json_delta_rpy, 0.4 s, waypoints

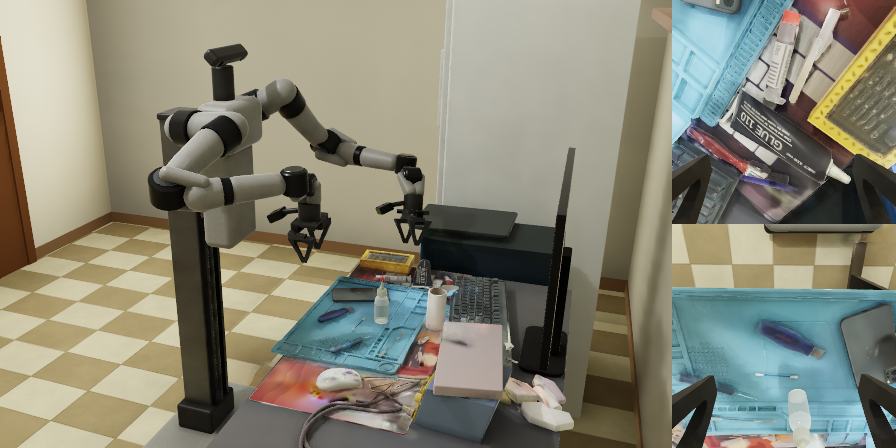R 305 -175 184, 1 2 -100, 0 100 2, 89. L 489 157 115, 6 -31 -95, -55 78 -29, 89. Camera 900 -1663 843, -31 89 -34, 94 33 0

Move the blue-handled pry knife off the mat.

{"left": {"position": {"x": -21.1, "y": -57.7, "z": -52.5}, "rotation": {"roll": 17.8, "pitch": 2.9, "yaw": -13.3}}}
